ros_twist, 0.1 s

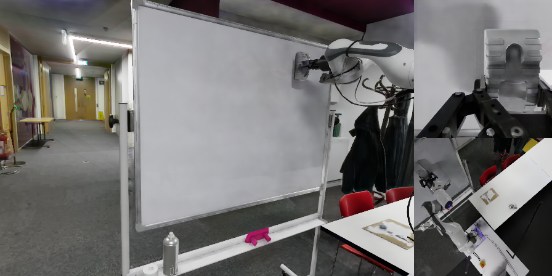R 677 -170 870, 100 -1 -2, 1 100 1, 56. Camera -144 843 659, 86 -49 -15, -49 -87 4

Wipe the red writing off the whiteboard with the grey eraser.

twist: {linear: {x: -0.121, y: 0.039, z: 0.008}, angular: {x: 0.01, y: -0.05, z: 0.21}}
gripper: {position: 0.016}
